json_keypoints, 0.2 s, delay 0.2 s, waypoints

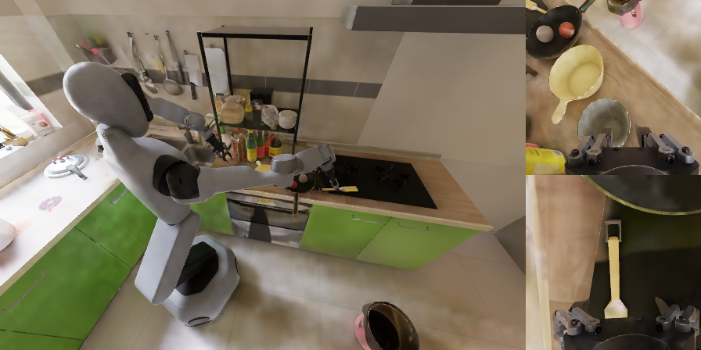R 669 -640 31, 28 -43 -86, 84 55 0, 90. L 426 -9 135, 15 -56 -82, -91 24 -33, 32. Camera -219 -652 861, 61 38 -69, 52 -85 0
{"right": {"points": [635.1, -588.8, 134.5, 622.8, -670.1, 31.3, 714.7, -610.0, 31.4]}, "left": {"points": [408.1, 57.9, 233.4, 401.9, -3.0, 127.0, 449.4, -15.4, 143.9]}}

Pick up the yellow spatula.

{"right": {"points": [634.8, -589.9, 125.4, 621.0, -671.6, 22.8, 713.5, -612.4, 21.9]}, "left": {"points": [408.1, 57.8, 233.7, 402.3, -3.0, 127.2, 449.6, -15.2, 144.2]}}
